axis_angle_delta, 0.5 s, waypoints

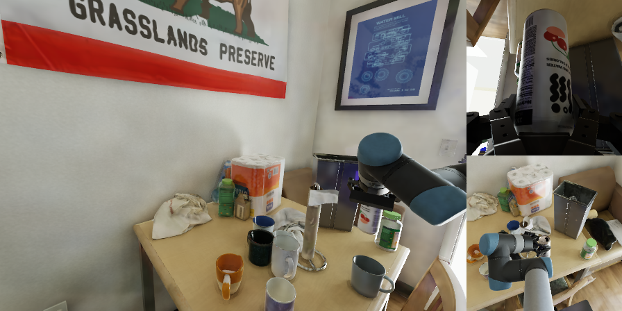R 369 -131 304, 15 -76 -63, 98 21 -1, 55. Camera 196 585 540, 76 -61 -20, -62 -78 4

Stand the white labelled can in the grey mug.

position: -2.8 2.7 -7.8; rotation: 0.38 -0.24 -0.90 2.3; gripper: 5.5
